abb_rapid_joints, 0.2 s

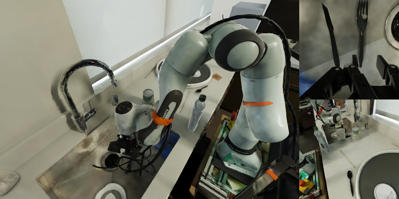R joints 19 26 14 -129 -15 154 115, 442 306 78, 0 1 -100, 94 34 0, 36. Camera 138 558 824, 42 -59 -68, -81 -58 0
MoveAbsJ [18.5,25.9,14.2,-129.0,-15.5,153.9,115.1], vmax, fine, tool0;
g_MoveTo 36.1;

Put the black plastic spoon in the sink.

MoveAbsJ [14.5,10.1,17.8,-136.3,-7.0,145.9,111.2], vmax, fine, tool0;
g_MoveTo 35.8;
